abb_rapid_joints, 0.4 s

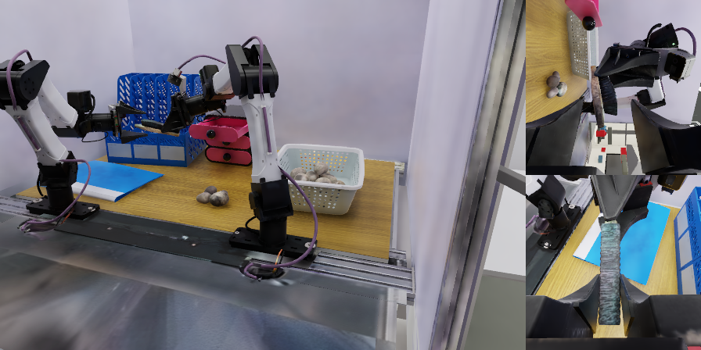R joints 42 110 84 -10 -62 -32, 260 120 199, -31 91 -26, 95 32 -1, 24. L joints 13 64 14 46 68 -87, 245 189 205, 57 -82 -2, 2 -1 100, 64. Camera -763 -522 493, 89 28 -36, 31 -95 0
T_ROB_R: MoveAbsJ [41.9,109.8,84.1,-9.6,-62.3,-32.0], vmax, fine, tool0;
T_ROB_R: g_MoveTo 24.0;
T_ROB_L: MoveAbsJ [13.1,64.2,14.5,46.4,68.5,-87.5], vmax, fine, tool0;
T_ROB_L: g_MoveTo 63.9;

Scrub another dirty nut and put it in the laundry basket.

T_ROB_R: MoveAbsJ [42.7,109.5,84.9,-10.1,-59.5,-30.6], vmax, fine, tool0;
T_ROB_R: g_MoveTo 0.0;
T_ROB_L: MoveAbsJ [22.7,56.5,11.0,43.3,72.5,-89.9], vmax, fine, tool0;
T_ROB_L: g_MoveTo 63.6;
